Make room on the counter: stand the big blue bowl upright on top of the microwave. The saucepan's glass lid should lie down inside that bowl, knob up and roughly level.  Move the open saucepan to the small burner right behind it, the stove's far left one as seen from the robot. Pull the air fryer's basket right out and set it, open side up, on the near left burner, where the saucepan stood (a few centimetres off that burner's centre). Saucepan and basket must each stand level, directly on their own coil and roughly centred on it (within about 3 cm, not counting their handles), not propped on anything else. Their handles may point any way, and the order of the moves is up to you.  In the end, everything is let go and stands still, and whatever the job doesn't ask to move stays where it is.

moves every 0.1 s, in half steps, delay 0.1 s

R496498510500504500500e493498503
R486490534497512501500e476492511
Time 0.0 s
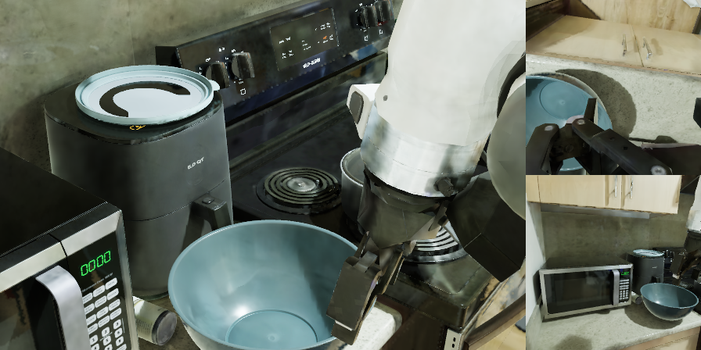C530 R523606366486598513448504415087e642519314

R472478577496526502500e448484526
R455468633495544504500e414478545
R447462694492560505500e381474571
R450468748492572502500e355478600
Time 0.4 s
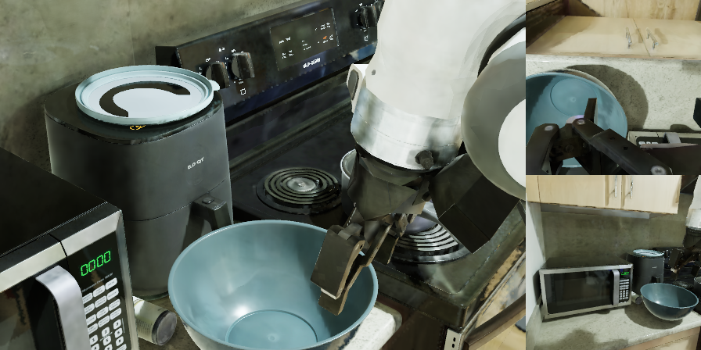C530 R521603376485598513437501423087e637518317

R460482695493554500500e381484585
R475494724494562498500e376494608
R500502759495574497500e376508627
R504498705498558496500e405510603
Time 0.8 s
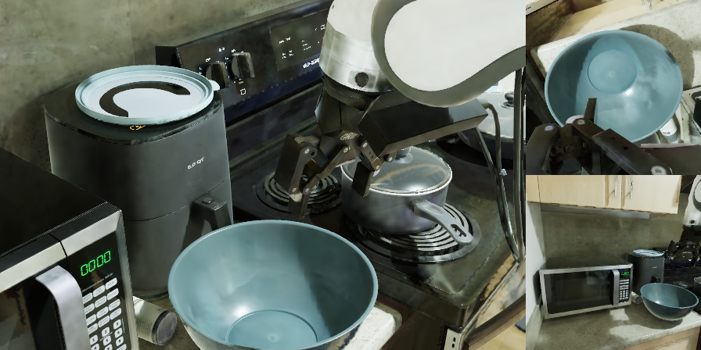C530 R517600408487598515415496447087e622516328

R534508745498566496500e402524623
R567520771498576496500e408538640
R558514710499560494500e429534611
R585528730500564493500e433548628
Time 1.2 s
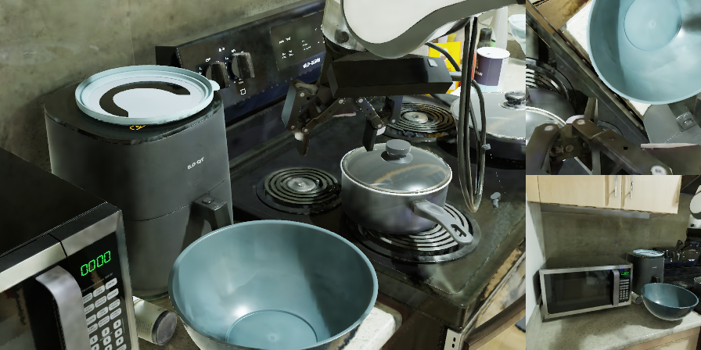C530 R522602439490598518403495475087e611517342

R608538733500568493500e443560637
R632544739501572491500e452570645
R601534676500552493500e467558612
R597534652501546491500e475558603
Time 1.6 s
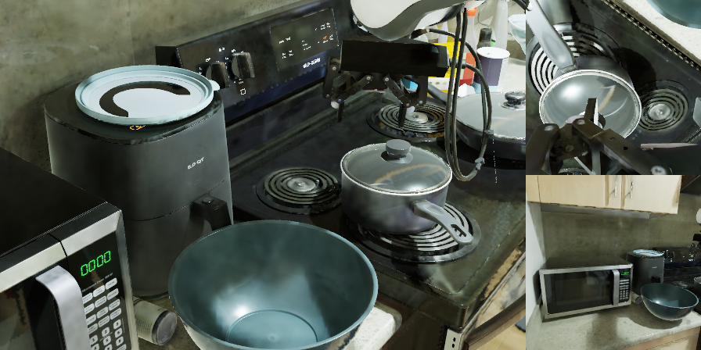C530 R542608477499598521401497512087e603524360

R580526620501540491500e482554584
R565514591502532494500e488544563
R541506559500520496500e491530544
R520500532500512496500
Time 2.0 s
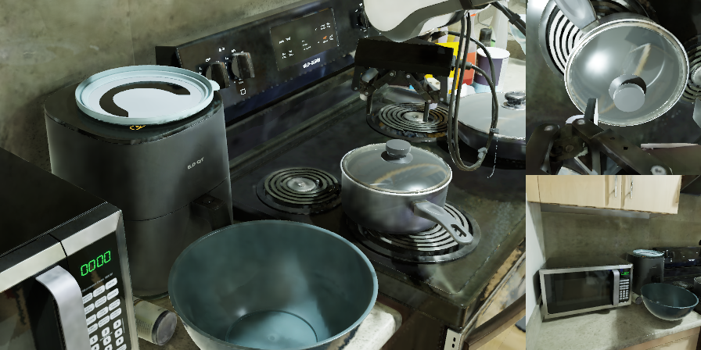C530 R555613495505598521405498530087e601531372

R506494513498506496500
R502492504498504496500
R503492502
R503494502
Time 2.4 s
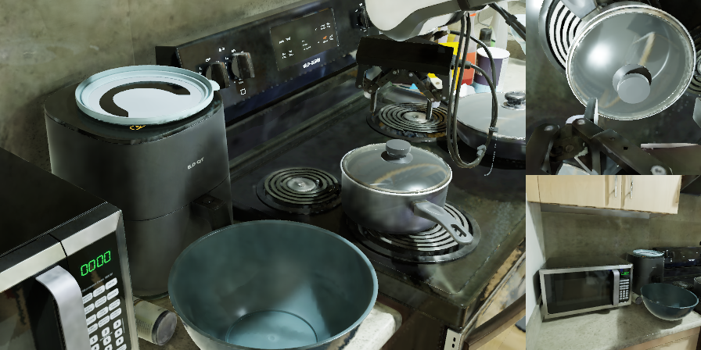C530 R556613497506597522406498533087e601532374

R501496503
hold
hold
hold
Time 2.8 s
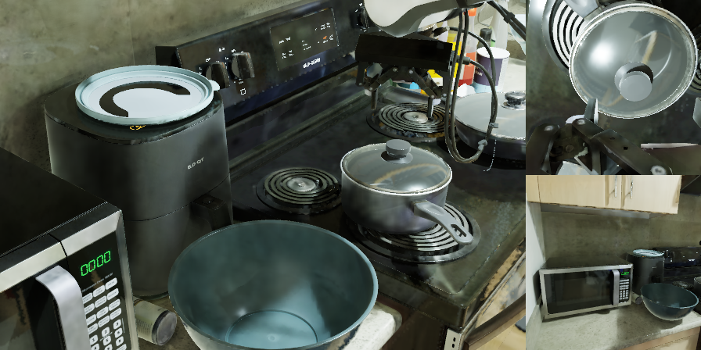C530 R557612497508598521406500534087e600533374

hold
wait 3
R504524509
R506548520
R508572531
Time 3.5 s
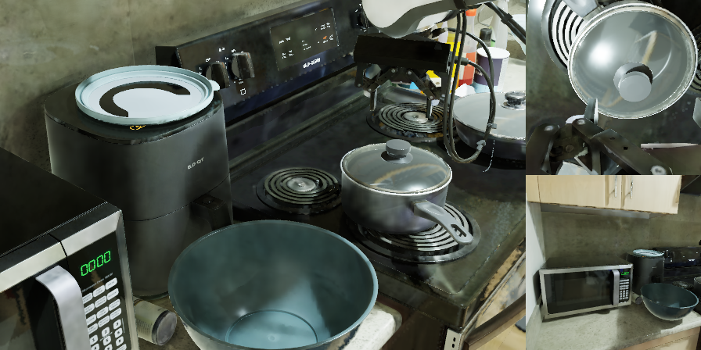C530 R556614498508598520406501534087e600534375

R511584543
R512590548
R511586545
R508560536
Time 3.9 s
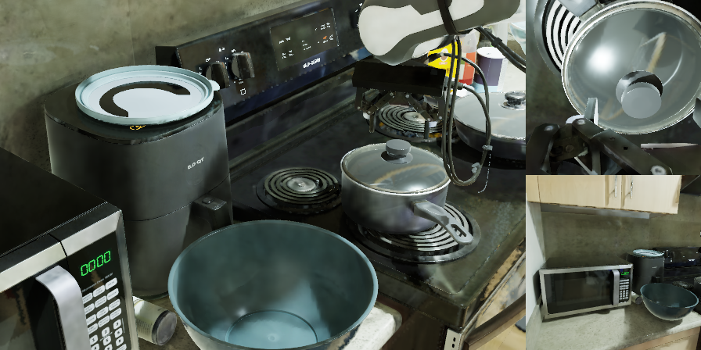C530 R558626501509598519406502535087e599538380

R503536528
R502516523505498503500
R503504518505498503500
R502500515505498503500
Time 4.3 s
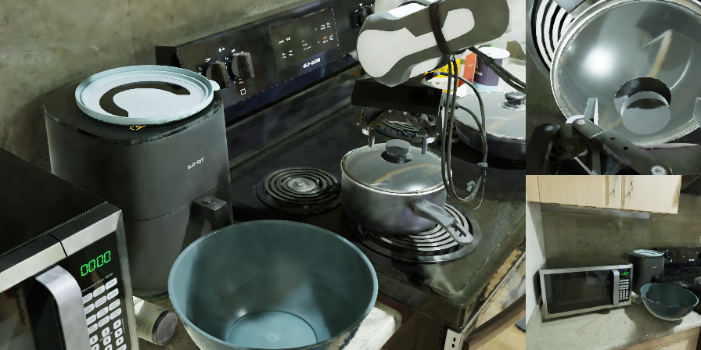C530 R558633503509598518406502535087e598541383

R503500514505498503460
R503502514505498503460
R505504510503498502460
R504504505502498501460
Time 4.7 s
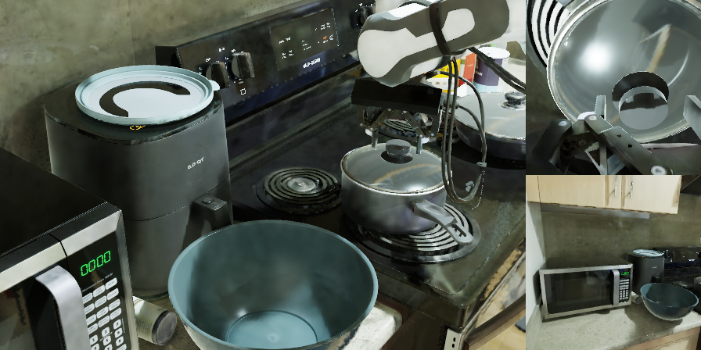C530 R558632505508598520406501535068e598541383

R502504501500498500460
R499502497500498500460
R498502496500498500460
R498502496500498500460
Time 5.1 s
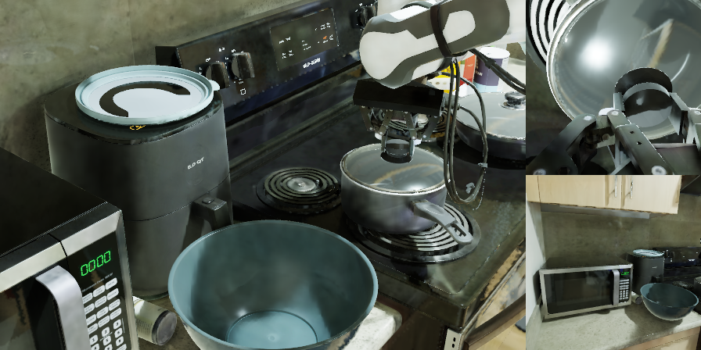C530 R559633506508597521406501535044e598541383

R498492496500498500460
R498482496
R499454494
R499424494
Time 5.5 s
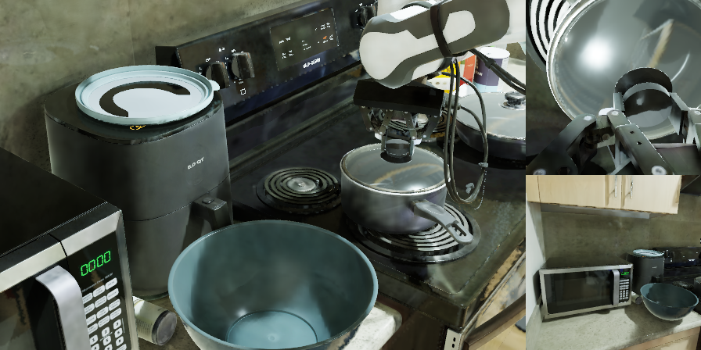C530 R559633506508597521406501534044e598541383

R499426494
R500434493
R501452491
R502466489
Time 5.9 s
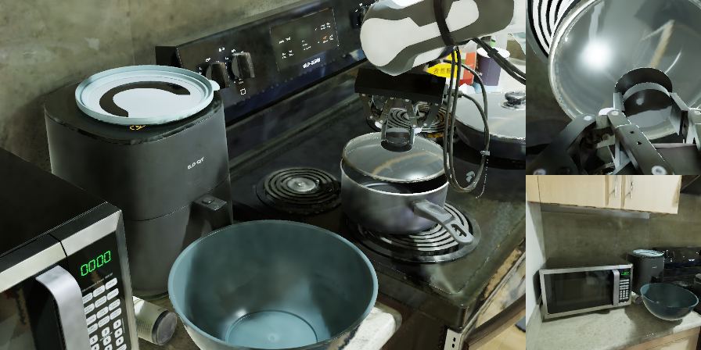C530 R558627506508597522406500533044e598540382

R502474489
R501474491
R500474493
R497480493
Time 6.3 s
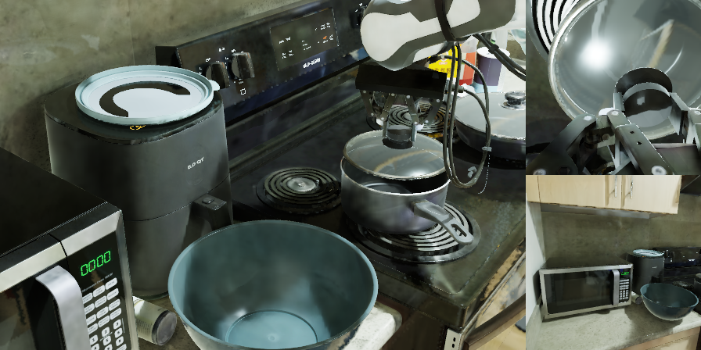C530 R559626506508597522406501533044e598540382

R496488495
R498498496
R498504499
R500506500
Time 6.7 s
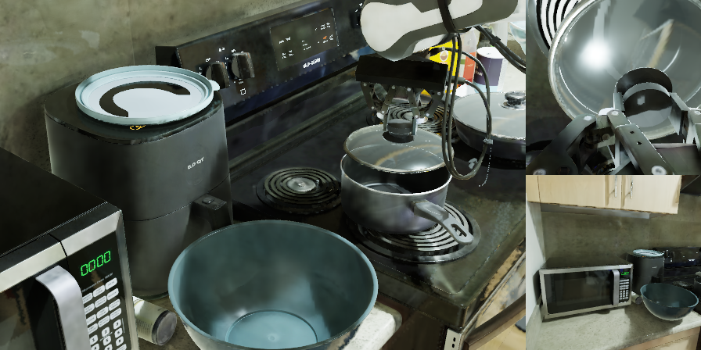C530 R559623505508597521406501534044e599539381

R500506500
R500506500
R500506500
R500506500
R500504500
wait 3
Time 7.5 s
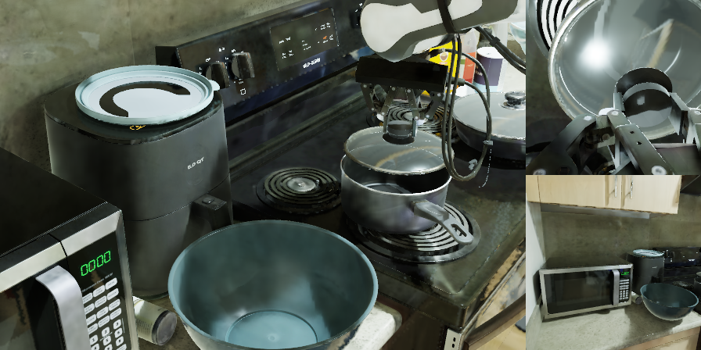C530 R559623505508597521406501534044e598539381

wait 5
R481500478
R463502455
R450500437
R445496422
R445490415
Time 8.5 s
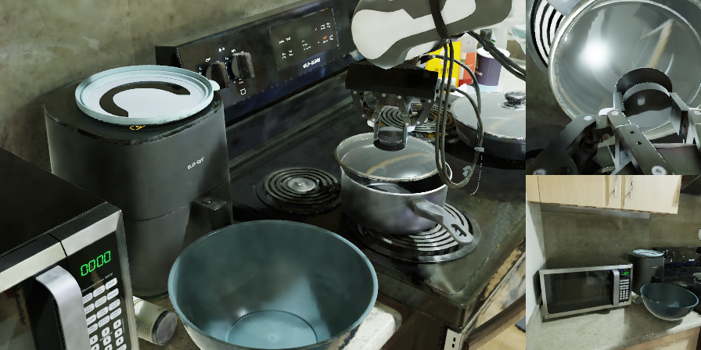C530 R553625500508598520405501532044e597538379

R454488416
R458488416
R461490416
R464490420504504498490
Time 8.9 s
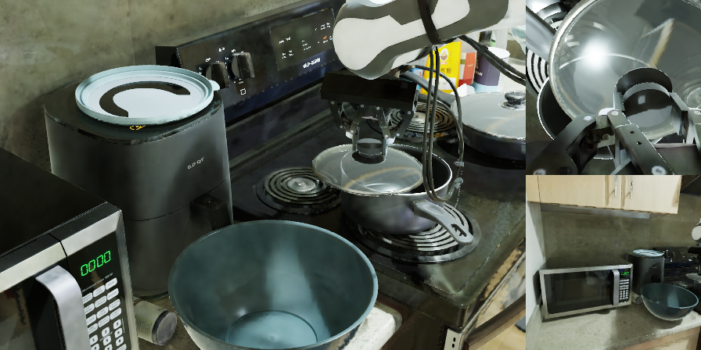C530 R543625489507598519405500532044e596534374

R462490419504504498490
R459490419504504498490
R461490423507502497490
R460490422507502497490
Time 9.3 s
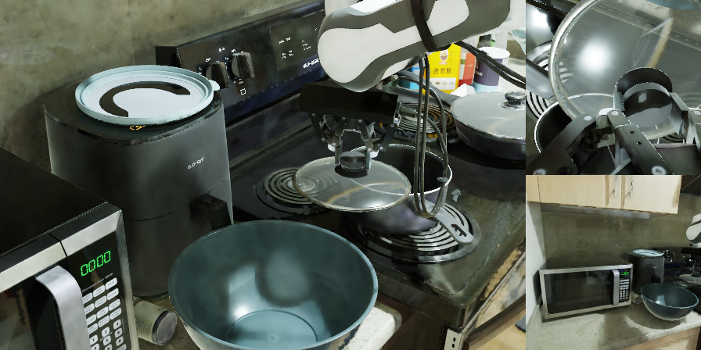C530 R534625477507598518406500533044e595531368

R458490421507502497490
R461490423507502497490
R460490425507502497490
R459490424507504497490
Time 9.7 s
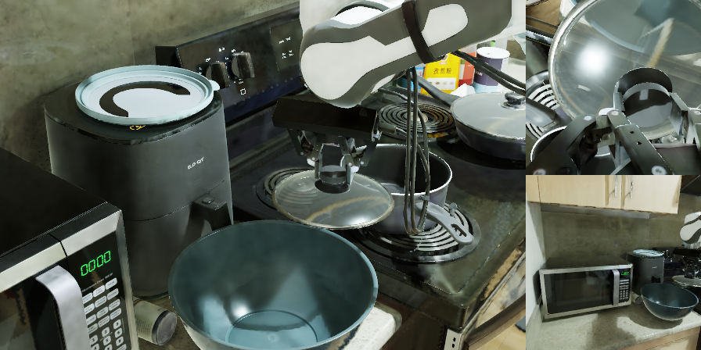C530 R526626466507598518405500533044e594529364

R461490428506504499490
R459492426506502499490
R459496426507502497490
R463498429507502497490
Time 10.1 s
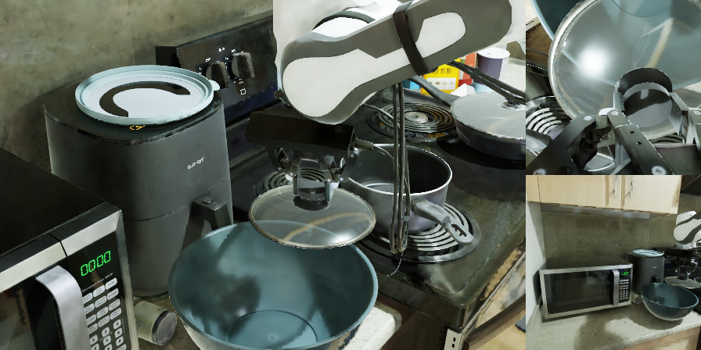C530 R517626454507598518406500533044e593528360

R462506430507504497490
R462512430507504497490
R463516436507502497490
R466532442506502499490
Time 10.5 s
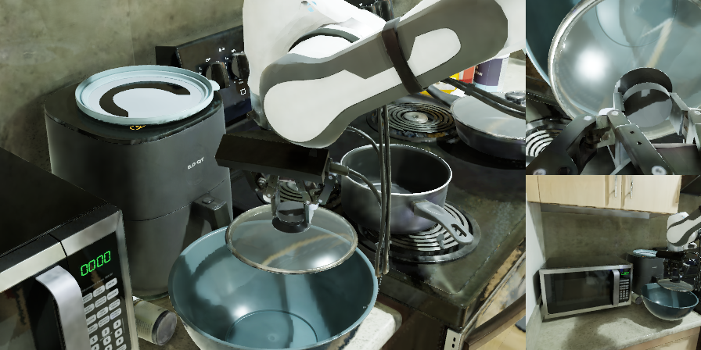C530 R509629443507598518406501533044e592527357

R469546449506502499490
R474554459506502499490
R482570476506502499490
R489582491507502500490
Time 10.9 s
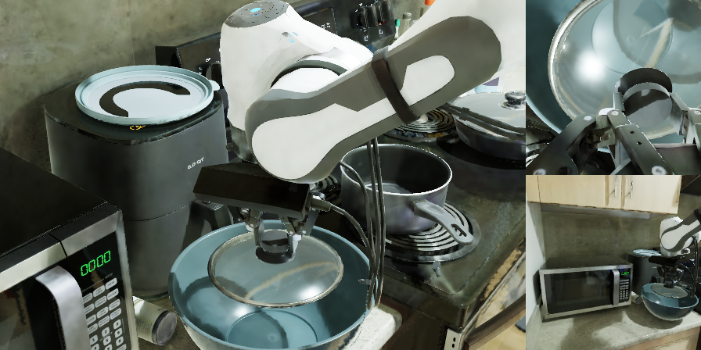C530 R504636434507598518406501533044e589528356

R496586502507502500490
R500590507506502499490
R499592509506502499490
R501586510506502499490
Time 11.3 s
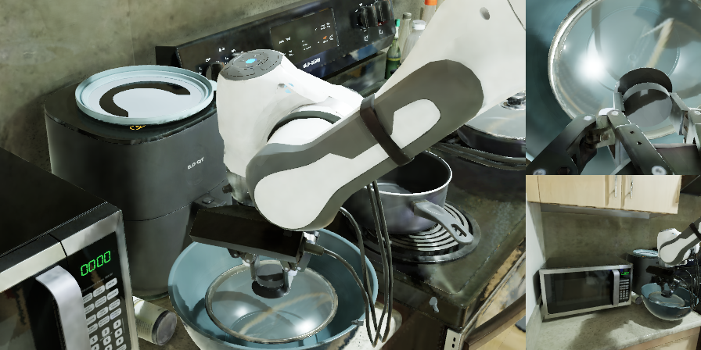C530 R503649432507598518406501533044e585531359

R500574512506502499490
R501562510506502499490
R499542509507502500490
R499526509507502500490
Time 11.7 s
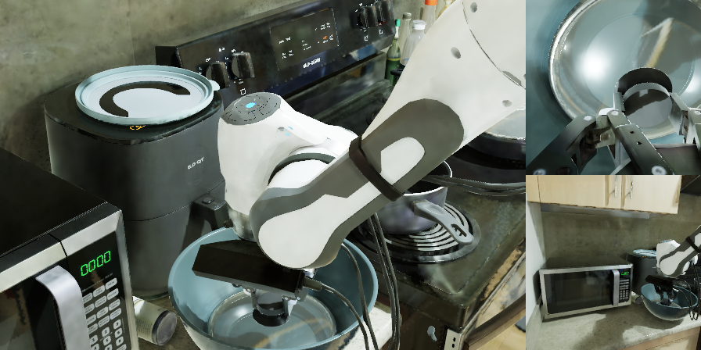C530 R503661432508598518406501534044e582535363

R499512509507500500490
R498506506506500499490
R500506504
R500506504
